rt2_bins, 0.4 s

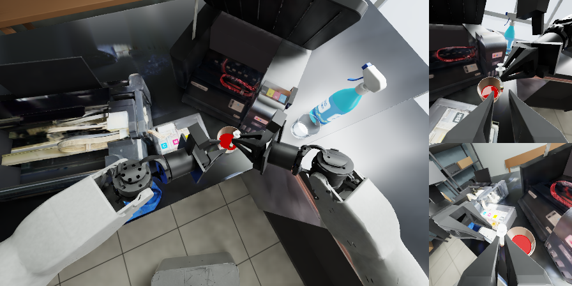R 721 -147 132, 47 79 -39, 73 -60 -33, 8. L 704 -100 130, 36 -86 -35, -88 -44 16, 27. Base. Camera 598 -46 535, 28 -10 -96, -7 -99 8

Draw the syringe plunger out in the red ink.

0 155 131 130 76 121 113 255 162 135 126 148 170 101 175 128 128 128
